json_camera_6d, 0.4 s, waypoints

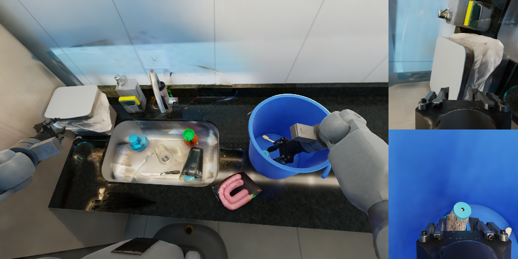R 288 111 759, -35 39 85, 8 -90 44, 40. L -502 -23 721, -19 -42 89, 27 85 46, 37. Camera 842, -10 -45 -89
{"right": {"position": [0.288, 0.111, 0.759], "rotation": [-0.935, -0.217, -0.280, 0.076, -0.895, 0.439], "gripper": 0.040}, "left": {"position": [-0.502, -0.023, 0.721], "rotation": [0.944, -0.325, 0.051, 0.266, 0.847, 0.461], "gripper": 0.037}}

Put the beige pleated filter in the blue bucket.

{"right": {"position": [0.289, 0.117, 0.771], "rotation": [-0.934, -0.218, -0.283, 0.075, -0.894, 0.441], "gripper": 0.000}, "left": {"position": [-0.502, -0.023, 0.721], "rotation": [0.944, -0.325, 0.052, 0.266, 0.846, 0.461], "gripper": 0.036}}
